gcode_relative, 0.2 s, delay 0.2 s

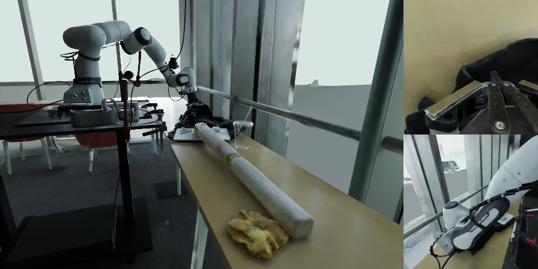R 662 354 50, 17 -2 -99, 98 -9 17, 1. Camera 258 -1316 372, 25 93 -28, 96 -26 0

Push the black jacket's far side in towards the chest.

G91 G1 X0.0 Y0.0 Z0.0 A0.0 B0.0 C0.0 S0.0
